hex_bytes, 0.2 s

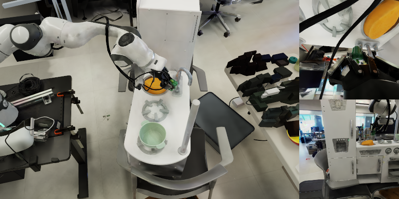R 111 810 742, 59 81 6, -8 -1 100, 47. Camera 1190, 0 78 62, 100 -1 0

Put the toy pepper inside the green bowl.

7FA8097FA8068077F9E9C
